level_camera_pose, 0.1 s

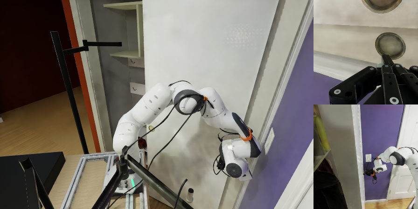R 552 752 743, 57 47 68, 30 -88 35, 0. Camera 747, 0 44 90, 100 0 0
R638688436557547568530412535000

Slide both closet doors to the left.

R644690444560546566532411533000
